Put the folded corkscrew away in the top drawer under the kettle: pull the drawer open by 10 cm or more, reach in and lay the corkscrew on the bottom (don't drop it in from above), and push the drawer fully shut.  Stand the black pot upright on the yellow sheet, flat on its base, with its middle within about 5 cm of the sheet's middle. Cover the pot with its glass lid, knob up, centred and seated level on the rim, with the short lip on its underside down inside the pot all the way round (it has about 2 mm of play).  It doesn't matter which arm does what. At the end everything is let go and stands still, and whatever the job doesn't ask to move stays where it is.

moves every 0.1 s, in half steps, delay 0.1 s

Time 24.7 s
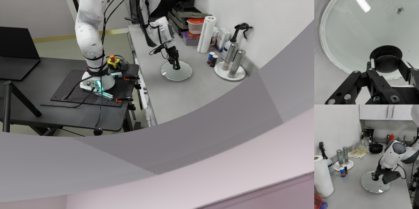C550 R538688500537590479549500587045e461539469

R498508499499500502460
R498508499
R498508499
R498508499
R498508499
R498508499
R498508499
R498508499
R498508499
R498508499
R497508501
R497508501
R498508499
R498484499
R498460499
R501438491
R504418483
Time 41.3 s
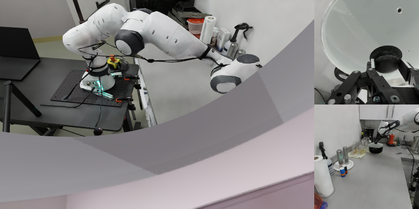C550 R609661350536591479549500587045e479578410

R501508498
R501510498
R501512498
R501514498
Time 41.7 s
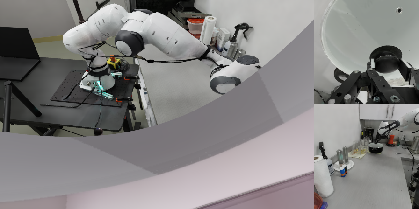C550 R609662350536591479549500587045e479579410

R503510499
R503506499
R503506499
R501506498
R501506498
R501506498
R501506498
R501506498
R501506498
R501506498
R501506498
R501506498
R501506498499500497521
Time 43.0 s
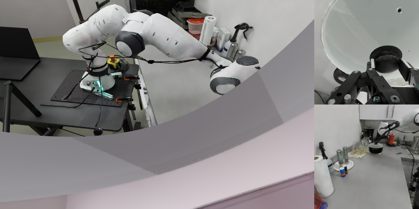C550 R609663350536591479549500587045e479579409

R501506498499500497521
R500506500501500498521
R496508502502500501515
R492508505502500504506
